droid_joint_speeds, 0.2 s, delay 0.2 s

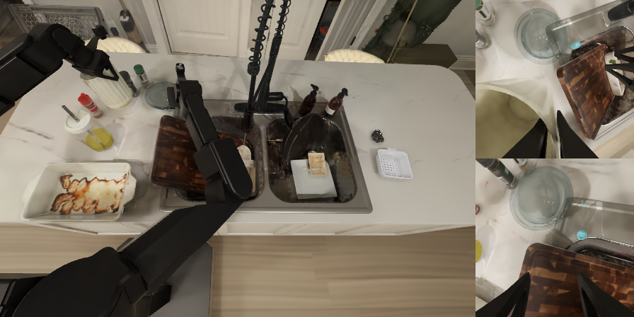R joints -56 34 43 -77 -68 -11 71, 713 -215 186, 43 38 -82, 30 -92 -26, 51. L joints 84 -8 -69 62 83 29 -80, 718 -24 294, 22 -33 -92, -40 -89 23, 9. Torso joints 15. Base. Camera 190 -409 792, 44 -3 -90, 0 -100 4

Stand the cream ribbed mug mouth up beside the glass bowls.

[-0.11, 0.01, 0.31, 0.01, 0.19, 0.00, -0.05, 0.54, 0.27, 0.04, -0.61, -0.11, 0.36, -0.12, 0.17, 1.00, 0.000, 0.000, 0.000, 0.00]
